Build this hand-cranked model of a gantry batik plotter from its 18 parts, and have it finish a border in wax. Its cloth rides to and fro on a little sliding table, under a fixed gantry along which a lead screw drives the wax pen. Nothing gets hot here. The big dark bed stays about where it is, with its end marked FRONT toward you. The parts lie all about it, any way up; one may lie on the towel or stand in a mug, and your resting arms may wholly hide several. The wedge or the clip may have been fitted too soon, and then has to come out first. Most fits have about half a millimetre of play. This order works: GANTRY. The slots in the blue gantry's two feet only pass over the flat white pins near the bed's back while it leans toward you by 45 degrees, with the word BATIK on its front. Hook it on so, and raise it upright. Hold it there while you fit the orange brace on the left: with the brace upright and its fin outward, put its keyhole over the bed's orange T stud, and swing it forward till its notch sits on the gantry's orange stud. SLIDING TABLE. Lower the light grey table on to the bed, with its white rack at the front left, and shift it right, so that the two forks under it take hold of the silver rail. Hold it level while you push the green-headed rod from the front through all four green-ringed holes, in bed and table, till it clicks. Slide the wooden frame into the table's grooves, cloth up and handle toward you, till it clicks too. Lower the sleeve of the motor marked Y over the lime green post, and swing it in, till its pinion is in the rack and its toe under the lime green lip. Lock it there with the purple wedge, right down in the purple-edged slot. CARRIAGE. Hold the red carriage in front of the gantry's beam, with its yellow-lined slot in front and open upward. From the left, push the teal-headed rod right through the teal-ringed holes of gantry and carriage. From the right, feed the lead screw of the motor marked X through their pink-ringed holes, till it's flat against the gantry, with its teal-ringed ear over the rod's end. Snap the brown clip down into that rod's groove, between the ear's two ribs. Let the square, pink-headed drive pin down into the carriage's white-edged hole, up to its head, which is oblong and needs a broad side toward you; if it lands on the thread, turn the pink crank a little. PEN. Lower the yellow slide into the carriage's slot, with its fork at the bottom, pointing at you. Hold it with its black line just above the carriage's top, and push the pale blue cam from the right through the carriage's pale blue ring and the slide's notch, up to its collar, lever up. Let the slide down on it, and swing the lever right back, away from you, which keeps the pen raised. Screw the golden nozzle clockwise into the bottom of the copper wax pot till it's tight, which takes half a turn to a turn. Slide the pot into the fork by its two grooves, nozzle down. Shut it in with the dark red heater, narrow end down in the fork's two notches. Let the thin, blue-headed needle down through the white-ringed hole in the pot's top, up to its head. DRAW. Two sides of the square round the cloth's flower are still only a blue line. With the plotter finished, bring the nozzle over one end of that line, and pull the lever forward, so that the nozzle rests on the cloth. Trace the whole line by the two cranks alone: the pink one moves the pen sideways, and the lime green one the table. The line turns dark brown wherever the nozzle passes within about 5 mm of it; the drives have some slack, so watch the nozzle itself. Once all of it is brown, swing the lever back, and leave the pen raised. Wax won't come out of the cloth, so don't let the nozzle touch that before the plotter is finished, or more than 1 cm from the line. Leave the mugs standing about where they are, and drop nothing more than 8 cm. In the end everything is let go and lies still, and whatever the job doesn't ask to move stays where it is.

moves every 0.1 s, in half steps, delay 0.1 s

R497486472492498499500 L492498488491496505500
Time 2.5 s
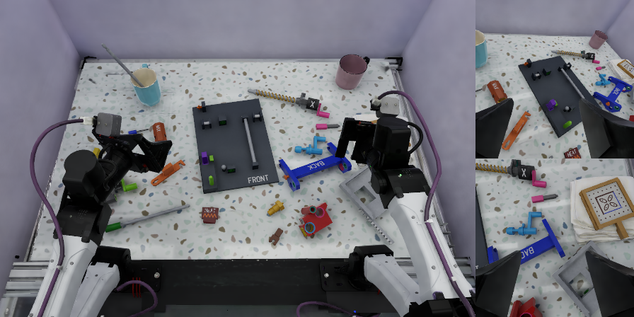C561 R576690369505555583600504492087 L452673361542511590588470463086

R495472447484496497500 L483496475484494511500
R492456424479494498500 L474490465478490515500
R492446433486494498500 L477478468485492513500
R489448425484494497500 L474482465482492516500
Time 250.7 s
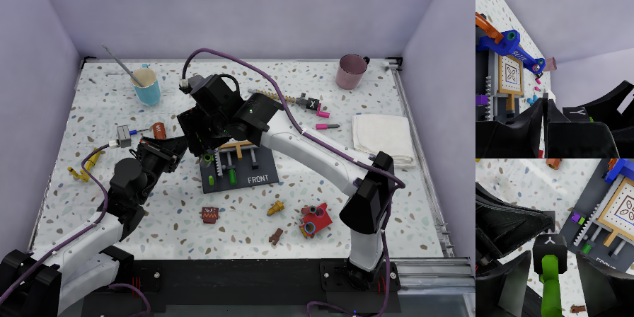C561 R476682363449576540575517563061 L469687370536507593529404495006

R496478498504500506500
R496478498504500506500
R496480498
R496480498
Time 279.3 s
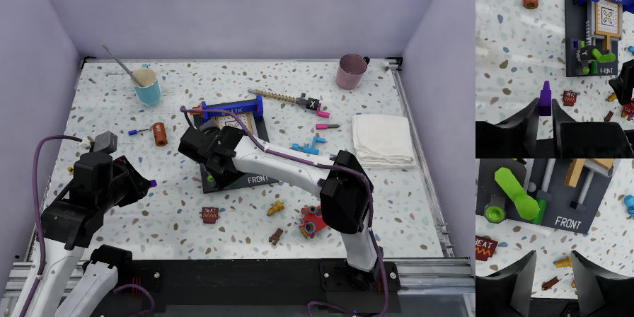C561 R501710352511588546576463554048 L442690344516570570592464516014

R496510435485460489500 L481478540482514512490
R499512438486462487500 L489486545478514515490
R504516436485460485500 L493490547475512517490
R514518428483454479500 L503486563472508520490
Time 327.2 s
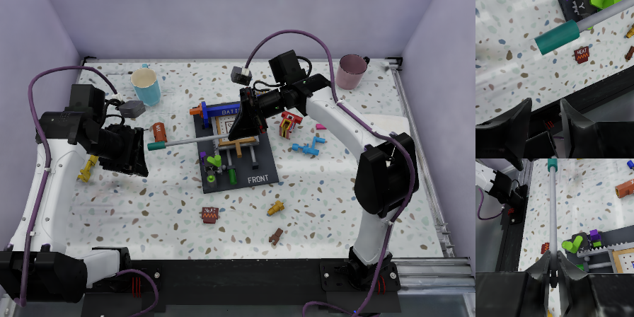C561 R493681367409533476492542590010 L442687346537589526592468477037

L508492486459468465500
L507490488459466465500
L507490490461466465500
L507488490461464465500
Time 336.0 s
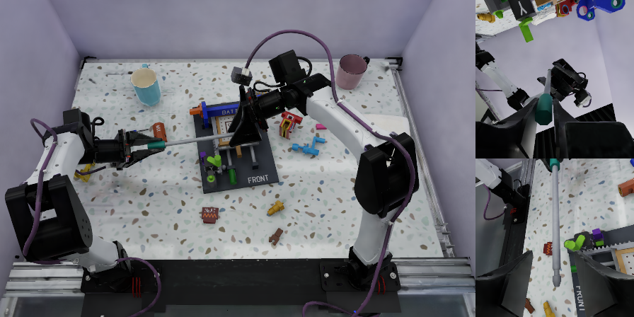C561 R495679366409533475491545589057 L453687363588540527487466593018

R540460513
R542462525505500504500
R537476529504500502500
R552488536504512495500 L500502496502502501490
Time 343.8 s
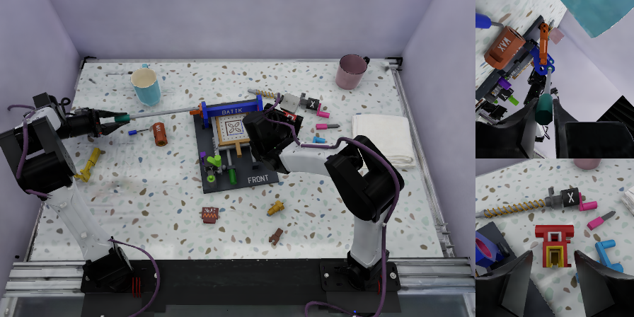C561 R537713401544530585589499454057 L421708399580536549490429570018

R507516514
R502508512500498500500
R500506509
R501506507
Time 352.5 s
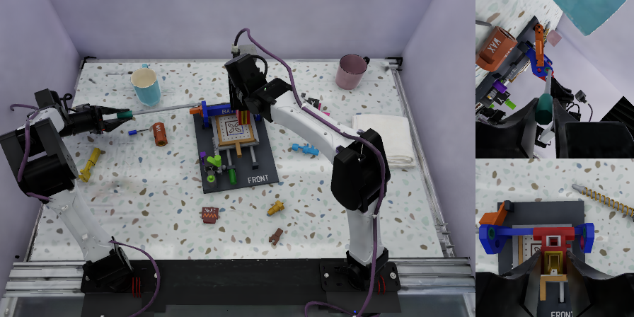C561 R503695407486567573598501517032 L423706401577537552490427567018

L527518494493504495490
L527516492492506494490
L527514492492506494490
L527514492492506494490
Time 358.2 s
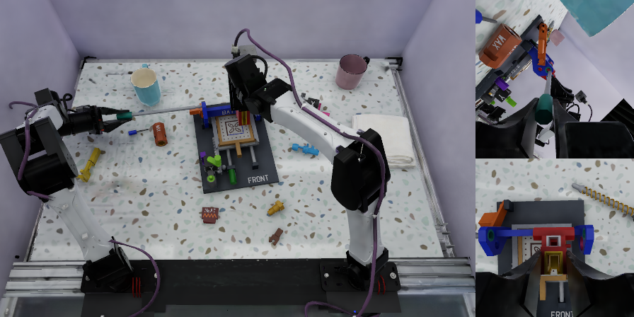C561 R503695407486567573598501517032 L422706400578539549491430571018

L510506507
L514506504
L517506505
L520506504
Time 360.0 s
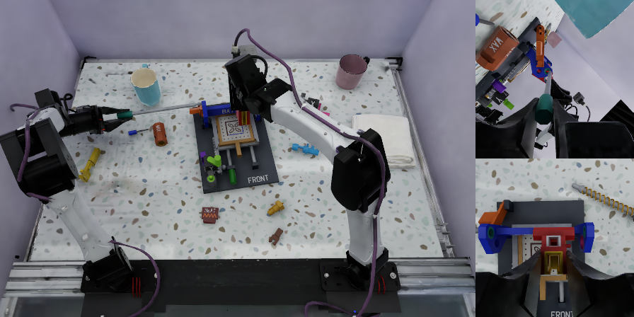C561 R503695407486567573598501517032 L423706401577538551489429570018

L522512501494506499490
L522512501494506499490
L520512500496506500490
L520512500496506500490
L520512500496506500490
L520512500494506499490
L504508500496506498490
L489504500496504498490
L478502499
L470502498
L460504496500500500490
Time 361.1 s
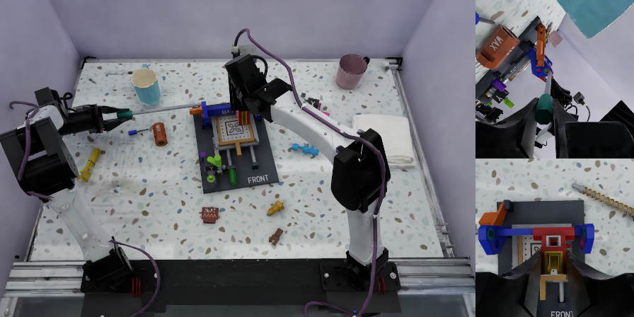C561 R503695407486567573598501517032 L422706401578539548490431572018

L450506495
L466506494
L476506494
L485506494
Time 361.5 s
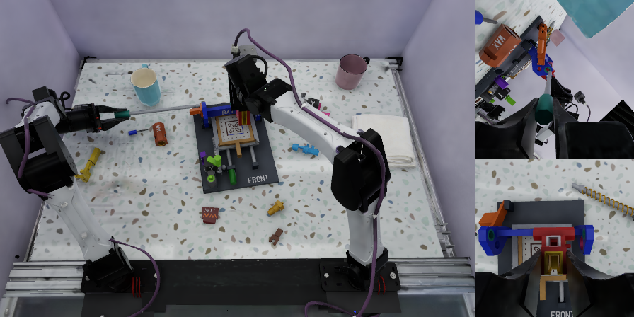C561 R503695407486567573598501517032 L421706401579540547491431572018

L489508495
L489502500504496502490
L490500502506496502490
L492498503505496504490
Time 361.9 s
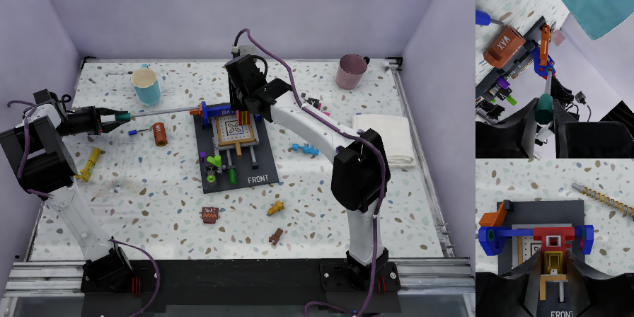C561 R503695407486567573598501517032 L422708400579540547491432573018

L495496502505498504490
L493492501505498504490
L490494502
L488496502504496502490
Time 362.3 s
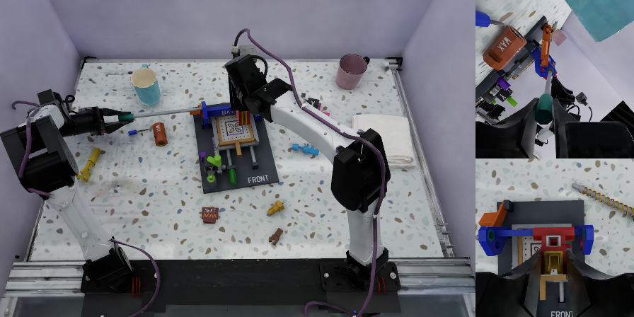C561 R503695407486567573598501517032 L423708400579539546491432573018

L487496501
L487494499
L485492500
L485492500
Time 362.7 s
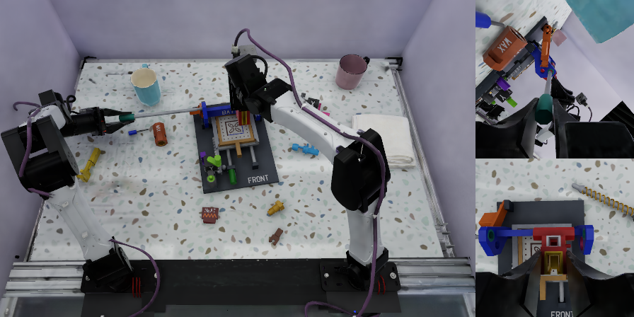C561 R503695407486567573598501517032 L424709400579539546490433574018

L485492500
L485492500
L487492501
L489496500
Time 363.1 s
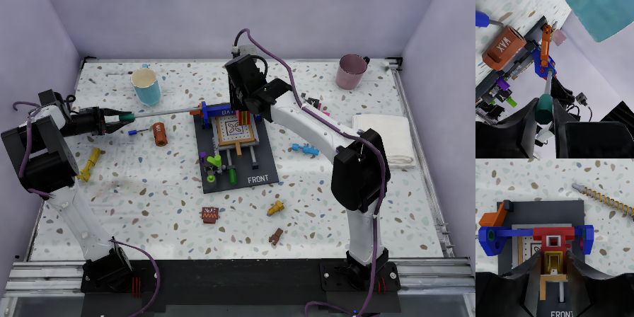C561 R503695407486567573598501517032 L423708400579539547491432573018

L490498498
L492500499
hold
hold
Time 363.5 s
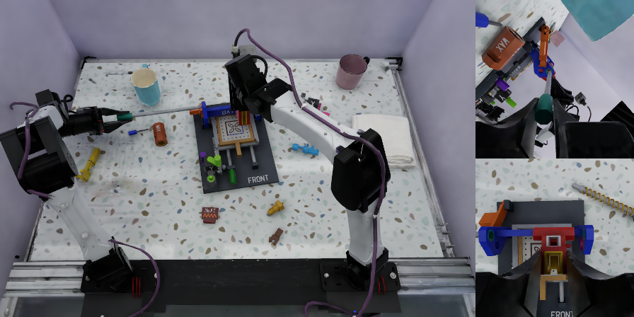C561 R503695407486567573598501517032 L422708400578539548490432572018

hold
hold
L504500500
L506500501
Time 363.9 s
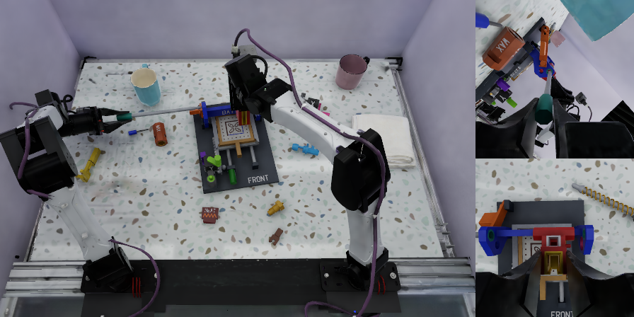C561 R503695407486567573598501517032 L422708400578539548490431572018

L509500500498502499490
L511500500
L511500500
L511500500498502499490
L511500500
L513502501
L513500501
L513500501
L511500500
L511500500
L509502500
L506502501
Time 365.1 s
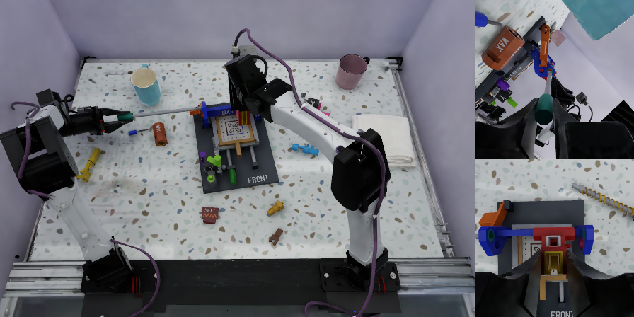C561 R503695407486567573598501517032 L423708400579539547491431572018

hold
hold
hold
hold
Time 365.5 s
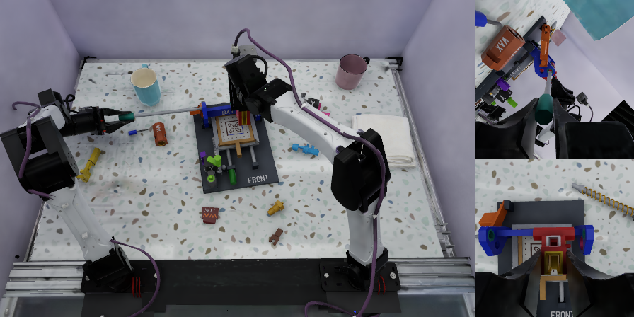C561 R503695407486567573598501517032 L424708400579539547491431572018

hold
L502500501
L504500502
L506500502
L507500503
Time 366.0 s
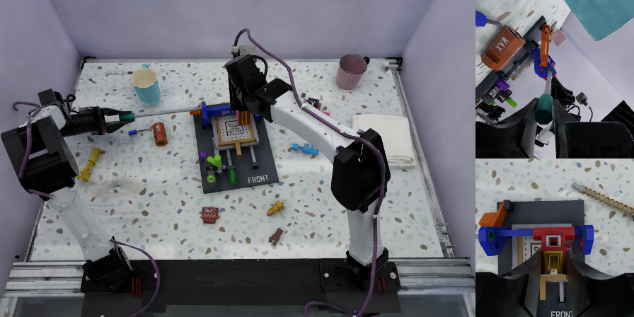C561 R503695407486567573598501517032 L424708400579539547491432572018

L507500503
L508498501
L508498501
L506498501
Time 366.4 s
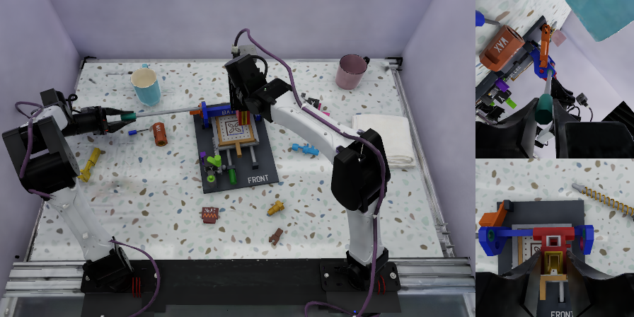C561 R503695407486567573598501517032 L425708400579539547491432573018

L506498502
L506500502
L507500503
L508500501502502501490
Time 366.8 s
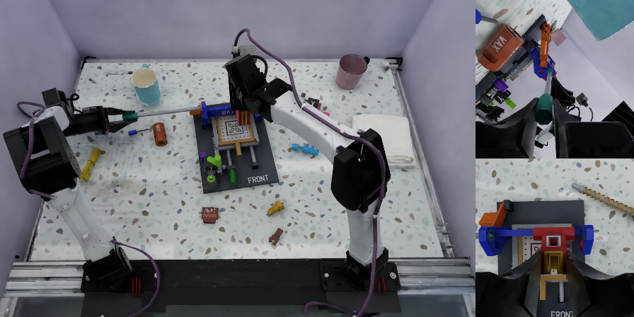C561 R503695407486567573598501517032 L426708401579539547491432573018

L506498501
hold
hold
hold
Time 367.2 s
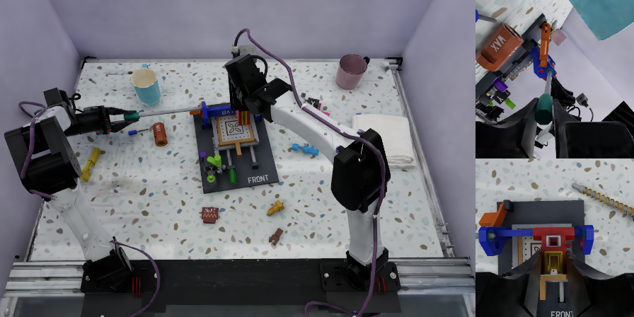C561 R503695407486567573598501517032 L427708401579539547491432573018

L507498505504498502490
L513498510506496501490
L526498511506494501490
L530498515506494501490
L536498518506496501490
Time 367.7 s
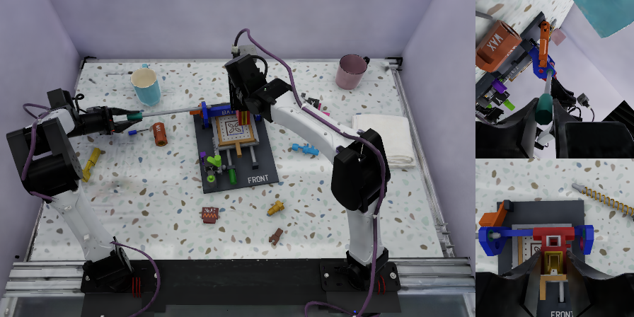C561 R503695407486567573598501517032 L431708400579538548490431572018

L535498520507496503490
L523500517507496503490
L518500514506496502490
L513502515506496502490
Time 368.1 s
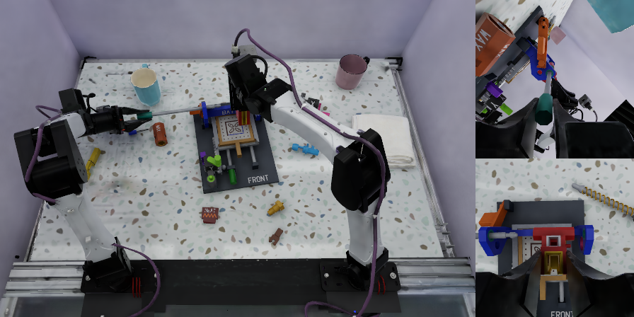C561 R503695407486567573598501517032 L437707401579537548490429570018

L514502513504496502490
L513502510503496503490
L507502509503496503490
L507502509
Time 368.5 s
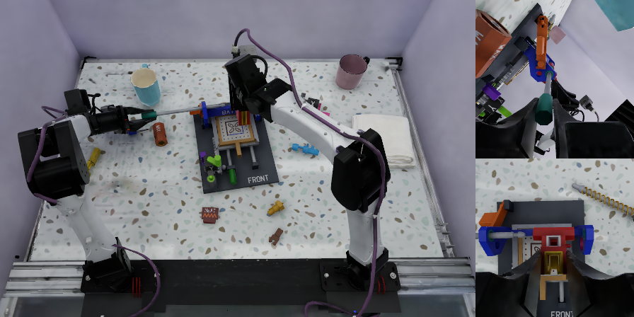C561 R503695407486567573598501517032 L440708402579537549490429570018

L509504508
L512504507
L508502508
L501502507
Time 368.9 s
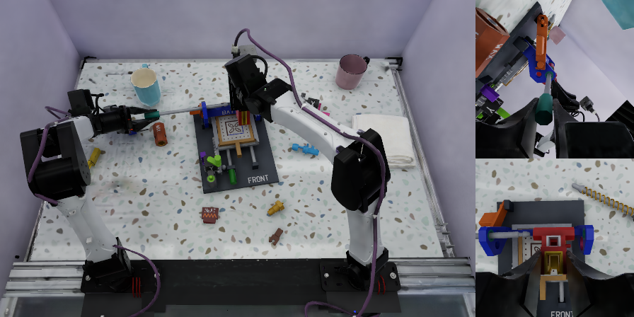C561 R503695407486567573598501517032 L442708402579537549490429570018

L498504506
L496504505
L496504505
L495504507
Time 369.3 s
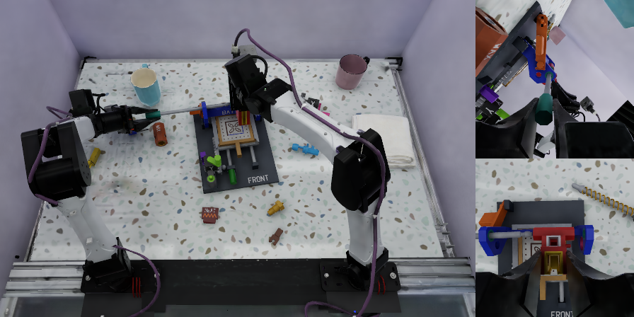C561 R503695407486567573598501517032 L442708402579537549490429570018

L495504507
L496504505
L496504505
L497504503
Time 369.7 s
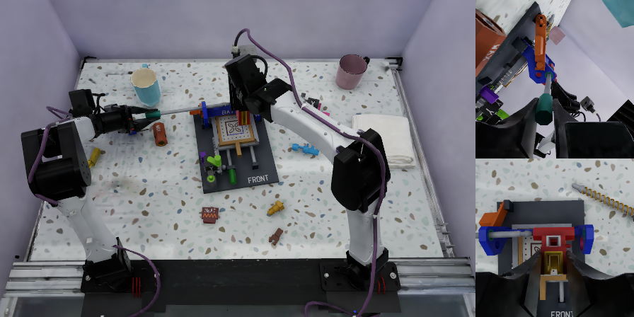C561 R503695407486567573598501517032 L442707402579537550490428569018

L497504503
L497504503
L497504503
L497504501
L497504501
L497504501
L497504501
L497504501
L497504501
L499504502
hold
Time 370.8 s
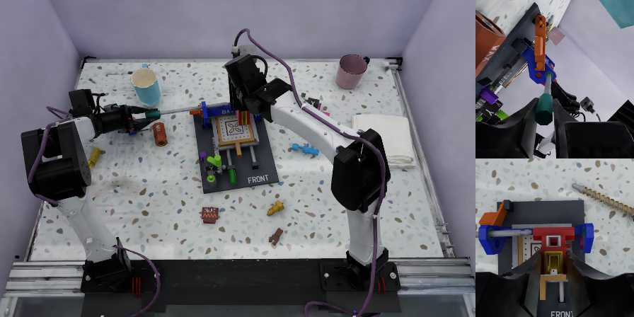C561 R503695407486567573598501517032 L442707402579537550490429569018

hold
L500502500499502502490
L502502501
L504504500
L506502501
L509502500
L511502500500504500490
L511502500
L513502499
L514502502
L514502502
L517502501
L517502501
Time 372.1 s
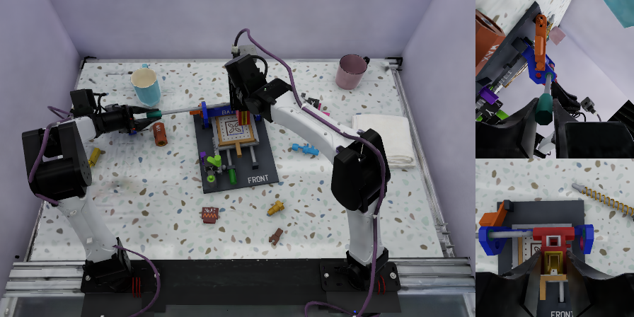C561 R503695407486567573598501517032 L443707402579537549490429569018

L515502500
L513502499
L512502498
L512502498
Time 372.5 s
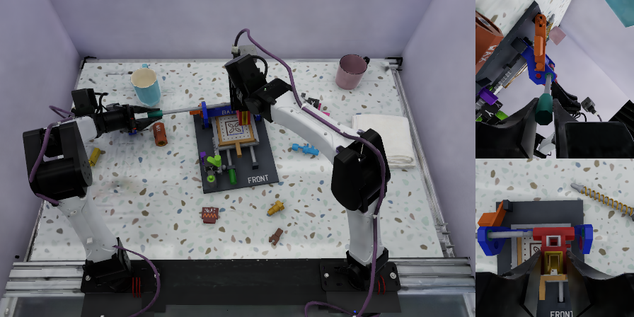C561 R503695407487567573599501517032 L444707403579537549491428569018

L510504498
R496500500 L507504499
R496498500 L503504497
R495498502 L503502497
